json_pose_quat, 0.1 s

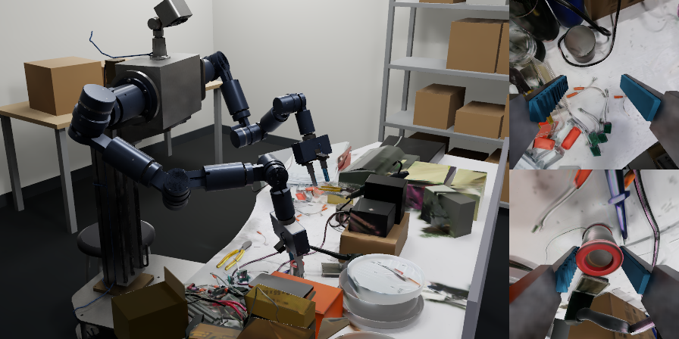R 568 -252 42, 17 16 -97, -67 74 0, 44. L 523 218 137, 35 -18 -92, -44 -90 0, 63. Camera 950 -1678 884, -32 88 -34, 94 34 0
{"right": {"position": [0.568, -0.252, 0.042], "rotation": [0.110, -0.355, 0.927, 0.043], "gripper": 0.044}, "left": {"position": [0.523, 0.218, 0.137], "rotation": [0.047, 0.955, -0.222, 0.193], "gripper": 0.063}}

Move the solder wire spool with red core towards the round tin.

{"right": {"position": [0.566, -0.254, 0.053], "gripper": 0.000}}
